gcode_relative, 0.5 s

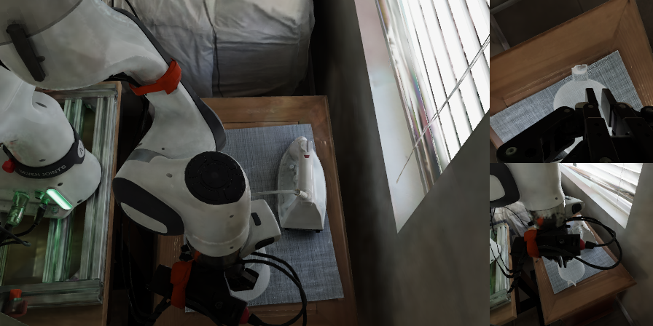R 303 -259 203, -4 -7 -100, -89 45 0, 11. Camera 331 -498 1036, 3 49 -87, 100 -7 0

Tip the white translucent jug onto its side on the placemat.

G91 G1 X1.6 Y-9.5 Z-46.1 A6.3 B-2.6 C4.1 S50.0
